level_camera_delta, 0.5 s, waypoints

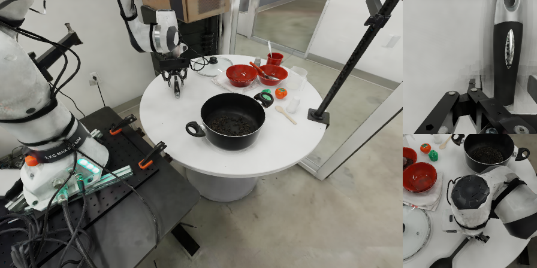R -156 531 814, -1 100 0, -99 -1 -15, 58. Camera 550, -3 76 65, 100 4 0

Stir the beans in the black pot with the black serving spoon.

R500500501500500499456
